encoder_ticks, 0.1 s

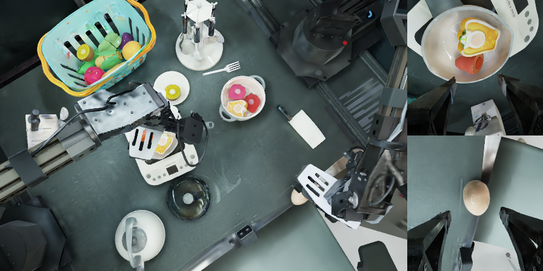R joints 49 20 7 -1 64 -143, -303 -177 69, 1 0 -100, -98 -20 -1, 61. L joints 4 25 -7 5 85 46, 46 61 99, 6 23 -97, -71 70 12, 54. Camera -123 13 716, 13 -10 -99, -58 -81 1
2607,2272,2130,2033,2777,419,61,2097,2336,1971,2107,3019,2573,54

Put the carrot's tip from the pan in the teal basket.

2607,2272,2130,2033,2777,419,62,2101,2362,1979,2108,2994,2625,54
